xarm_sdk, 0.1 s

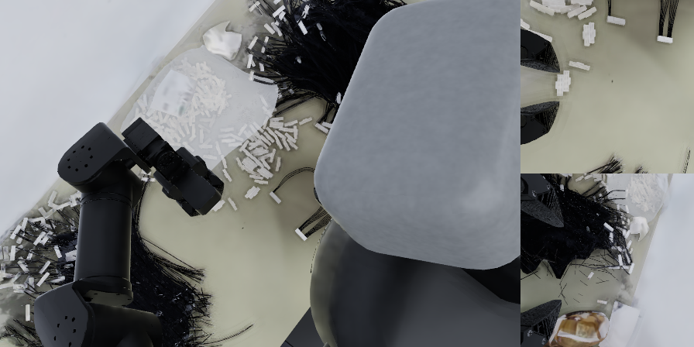R 264 -447 245, 52 20 -83, 37 -93 0, 92. L 290 105 14, -42 4 -91, 10 99 0, 37. Camera 145 116 937, 11 -13 -99, -78 -62 0
right.set_servo_cartesian([263.7, -447.0, 244.5, 179.8, -34.1, 21.7])
right.set_gripper_position(850)
left.set_servo_cartesian([289.9, 105.4, 14.3, -179.9, -25.0, 174.0])
left.set_gripper_position(343)

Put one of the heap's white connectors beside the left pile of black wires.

left.set_servo_cartesian([287.1, 103.2, 12.1, -179.9, -25.0, 174.0])
left.set_gripper_position(190)
